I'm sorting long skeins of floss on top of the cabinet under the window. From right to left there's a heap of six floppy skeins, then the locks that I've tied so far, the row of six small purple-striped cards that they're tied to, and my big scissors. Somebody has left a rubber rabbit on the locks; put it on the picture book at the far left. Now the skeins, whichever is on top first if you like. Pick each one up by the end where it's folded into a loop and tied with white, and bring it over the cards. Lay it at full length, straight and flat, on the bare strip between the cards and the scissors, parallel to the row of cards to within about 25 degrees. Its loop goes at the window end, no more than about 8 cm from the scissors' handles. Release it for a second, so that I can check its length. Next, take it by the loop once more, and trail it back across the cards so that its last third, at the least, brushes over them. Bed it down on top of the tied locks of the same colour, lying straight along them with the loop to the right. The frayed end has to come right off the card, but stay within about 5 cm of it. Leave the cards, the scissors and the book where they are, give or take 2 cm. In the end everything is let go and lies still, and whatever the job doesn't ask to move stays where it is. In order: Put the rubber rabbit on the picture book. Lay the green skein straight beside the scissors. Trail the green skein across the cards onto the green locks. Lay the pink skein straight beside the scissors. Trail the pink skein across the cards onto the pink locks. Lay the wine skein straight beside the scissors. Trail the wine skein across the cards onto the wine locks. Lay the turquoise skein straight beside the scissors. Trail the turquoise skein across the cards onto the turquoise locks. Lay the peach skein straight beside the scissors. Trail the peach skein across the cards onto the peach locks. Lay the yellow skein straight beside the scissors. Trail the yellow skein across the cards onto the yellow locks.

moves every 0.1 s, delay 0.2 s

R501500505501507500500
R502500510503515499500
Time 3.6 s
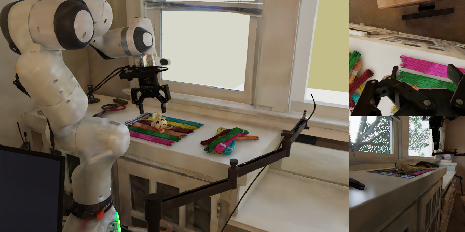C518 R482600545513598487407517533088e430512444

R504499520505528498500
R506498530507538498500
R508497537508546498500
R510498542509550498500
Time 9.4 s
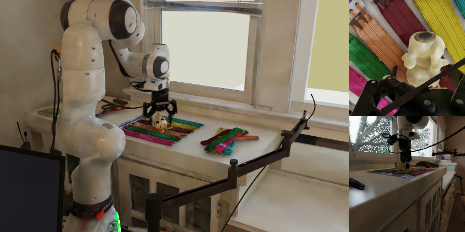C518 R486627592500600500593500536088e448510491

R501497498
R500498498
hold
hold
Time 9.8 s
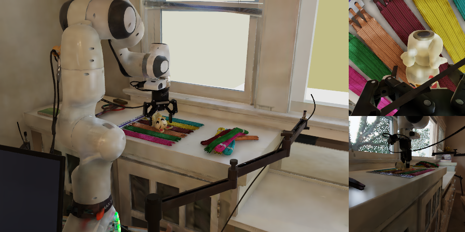C518 R487627592500600500593500536088e448510490

hold
hold
hold
R500501501500500501460
R500501501500500501460
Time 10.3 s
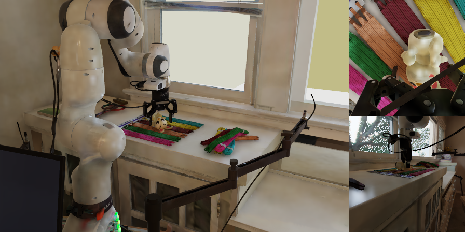C518 R487626591500600500593500536088e448510490

R500501501500500501460
R499501501500500501460
R499501501500500501460
R499501501500500501460
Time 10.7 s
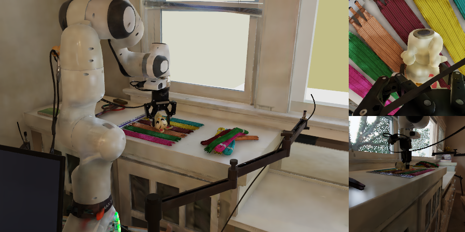C518 R487626591500600500593500536060e448510490

R499502500499500501460
R499502501499500501460
R499502501499499501460
R499502501
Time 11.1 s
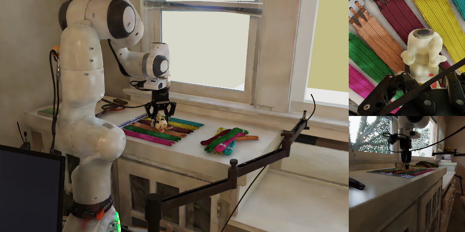C518 R487626591501600500593499536050e448510490

R499502501
R499502501
R499502501
R499490501
R499479501
R495457503500497500490
R493437506501494499490
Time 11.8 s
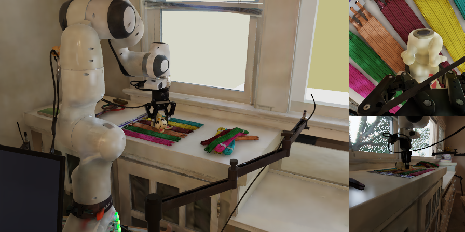C518 R487626591500600499593501536050e448510490

R481423512502485499490
R469417516502476498490
R459425519502469498490
R453436522502465498490
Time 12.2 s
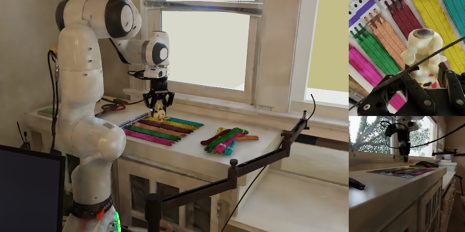C518 R483612594498600498589503545050e446509488

R460453519502469498490
R470465515501475499490
R486478508501485499490
R497486504501492499490
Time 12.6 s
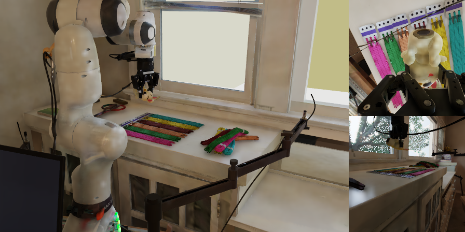C518 R469595601499600499570501571050e442509486

R503491502501497499490
R504494501
R504494501
R504493501
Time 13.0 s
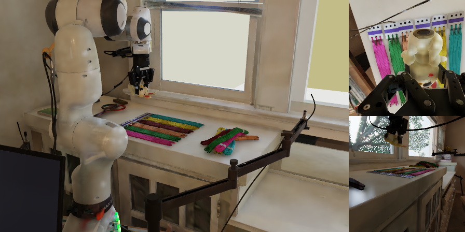C518 R466592602499600499562501578050e441509486

R503494501
R503495500
R503497499
R502499498
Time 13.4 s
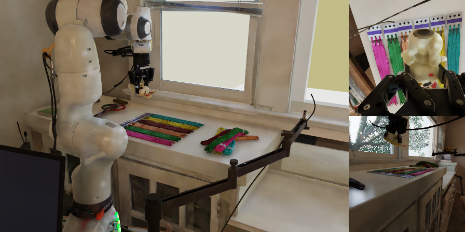C518 R467591603499600500562501578050e441509486

hold
hold
hold
hold
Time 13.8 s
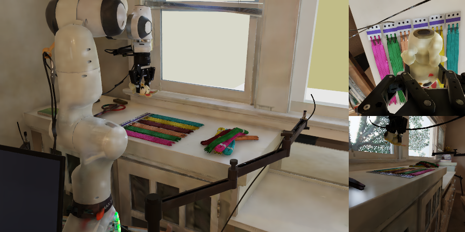C518 R467591603499600500563501578050e441509486

hold
hold
hold
hold
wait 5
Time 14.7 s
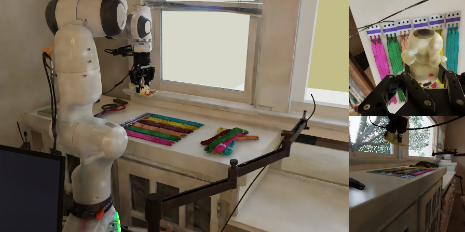C518 R467591602500600500562500578050e441509486

hold
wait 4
R489501506500498500490
R478503511501497500490
R466505517501495500490
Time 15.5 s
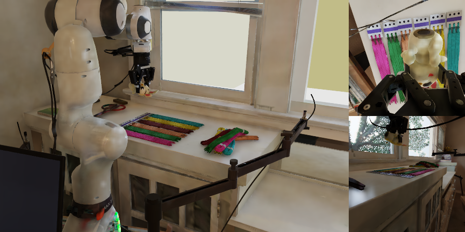C518 R467591602500600500562500578050e441508485

R458506522501494500490
R457508525501494500490
R457509529502494501490
R457509532502494501490
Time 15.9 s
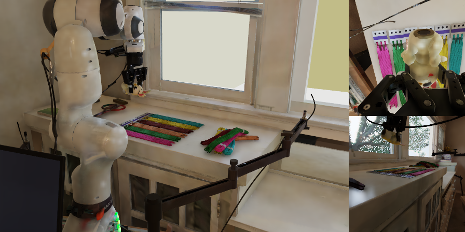C518 R458591603500600499558500582050e440509486

R457509535502493502490
R469507530502496502490
R468507531502496502490
R466507532502496502490
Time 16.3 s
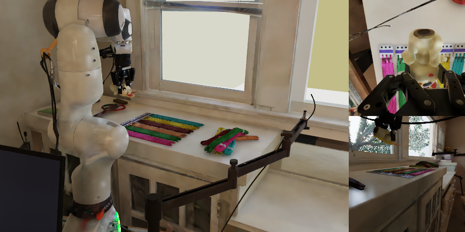C518 R445593608500600500551500586050e440509489

R459508535503494501490
R466507531502496501490
R464507531502496502490
R462507532502496502490
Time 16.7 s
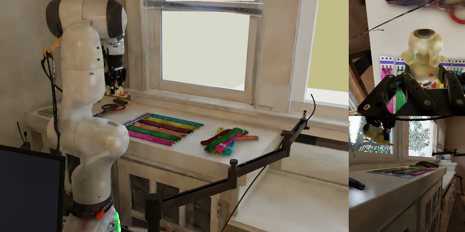C518 R436595612500600501545499589050e440510493

R457508535502495502490
R465507530502496502490
R463508531502496502490
R462509532502496503490
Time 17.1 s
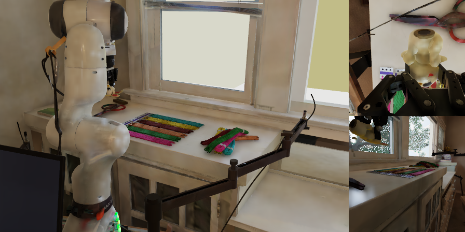C518 R426596617501600502540498592050e440512498

R456509535502495503490
R464508530502496502490
R462509531502496502490
R460510531501496502490
